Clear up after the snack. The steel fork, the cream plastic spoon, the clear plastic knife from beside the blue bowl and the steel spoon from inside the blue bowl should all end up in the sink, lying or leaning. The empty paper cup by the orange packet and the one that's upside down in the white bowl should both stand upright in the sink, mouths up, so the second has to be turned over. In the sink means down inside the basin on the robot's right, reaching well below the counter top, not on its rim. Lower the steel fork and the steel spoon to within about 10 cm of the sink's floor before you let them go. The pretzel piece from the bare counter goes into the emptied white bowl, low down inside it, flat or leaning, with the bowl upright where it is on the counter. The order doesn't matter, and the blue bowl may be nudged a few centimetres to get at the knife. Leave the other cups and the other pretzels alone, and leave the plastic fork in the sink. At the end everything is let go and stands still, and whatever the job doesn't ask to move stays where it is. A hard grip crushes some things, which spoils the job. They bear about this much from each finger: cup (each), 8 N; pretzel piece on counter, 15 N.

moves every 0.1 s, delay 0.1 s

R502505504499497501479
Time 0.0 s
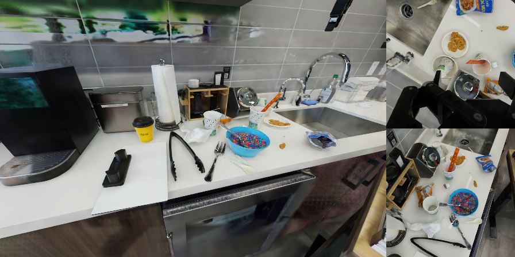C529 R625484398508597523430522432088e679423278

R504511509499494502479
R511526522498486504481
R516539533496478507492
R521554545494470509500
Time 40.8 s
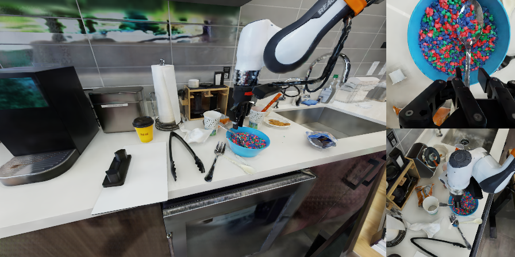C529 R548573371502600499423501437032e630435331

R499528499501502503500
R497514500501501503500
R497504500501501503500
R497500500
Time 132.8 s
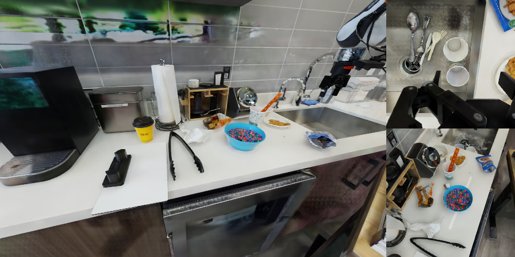C529 R678552423500600499403500474089e666423323

hold
hold
hold
hold
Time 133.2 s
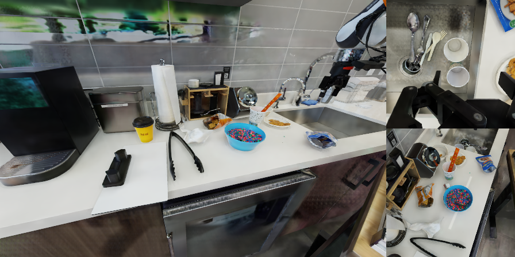C529 R678552423500600499403500474089e666423324

hold
hold
hold
hold
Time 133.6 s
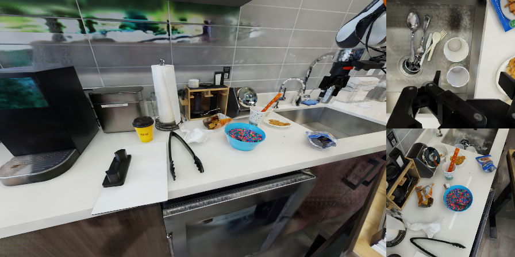C529 R678552423500600499403500474089e666423324

hold
hold
hold
hold
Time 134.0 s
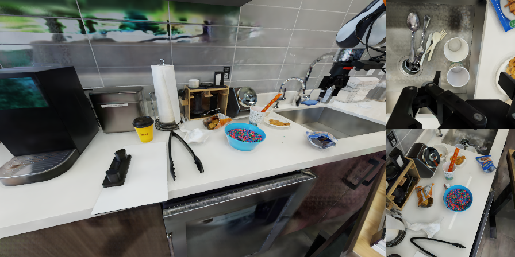C529 R678552423500600499403500474089e666423324

hold
hold
hold
hold
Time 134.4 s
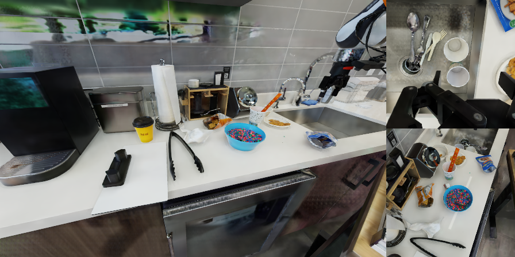C529 R678552423500600499403500474089e666423324

done
